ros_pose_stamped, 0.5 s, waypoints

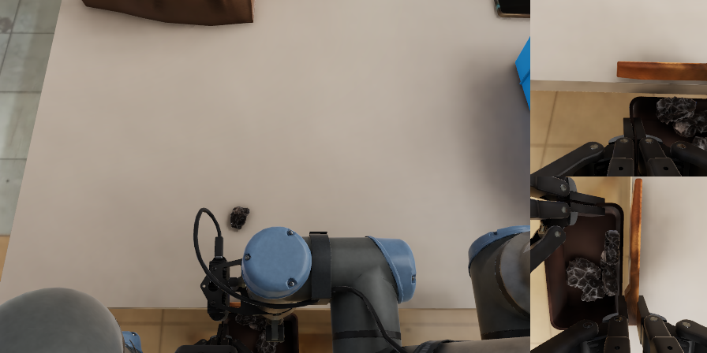R 133 -12 21, 0 0 -100, 100 1 0, 9. L 93 75 -20, 71 -5 -71, 0 -100 7, 3. Camera 1 -1 854, 40 1 -92, 0 -100 0
right_pose: {position: {x: 0.1328, y: -0.0116, z: 0.0209}, orientation: {x: 0.704, y: 0.710, z: -0.001, w: 0.001}}
right_gripper: {position: 0.0094}
left_pose: {position: {x: 0.0933, y: 0.0749, z: -0.0202}, orientation: {x: 0.924, y: 0.013, z: 0.381, w: 0.031}}
left_gripper: {position: 0.0031}

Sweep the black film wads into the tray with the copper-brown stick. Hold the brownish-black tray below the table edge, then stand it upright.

right_pose: {position: {x: 0.1528, y: -0.0116, z: 0.0509}, orientation: {x: 0.703, y: 0.711, z: -0.002, w: 0.002}}
right_gripper: {position: 0.0000}
left_pose: {position: {x: 0.0941, y: 0.0751, z: -0.0196}, orientation: {x: 0.924, y: 0.009, z: 0.381, w: 0.032}}
left_gripper: {position: 0.0002}
